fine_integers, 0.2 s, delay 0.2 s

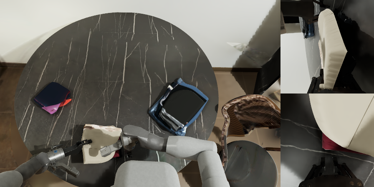R 302 109 18, -4 10 -99, 91 41 1, 17. L 321 307 66, 52 -76 -38, -29 26 -92, 33. Camera 19 34 1240, 47 2 -88, 8 -100 2
30176,10866,1758,-16555,-25663,-983,1744,32134,30673,6617,-8124,22574,-15516,3286

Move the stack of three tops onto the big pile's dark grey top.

30213,11671,1509,-16518,-25674,-990,1662,32118,30664,6595,-8113,22573,-15523,2660
